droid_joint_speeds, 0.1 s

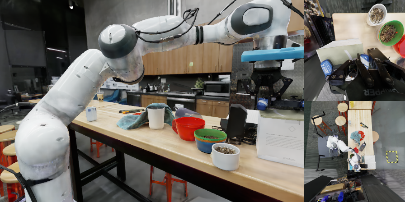R joints -20 39 -56 -59 33 85 -55, 436 -548 185, 1 2 -100, 19 98 2, 32. Camera -186 -469 288, 85 50 -16, 50 -87 -4

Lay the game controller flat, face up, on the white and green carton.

[-0.03, 0.01, 0.01, 0.03, 0.03, -0.02, 0.00, 1.00]
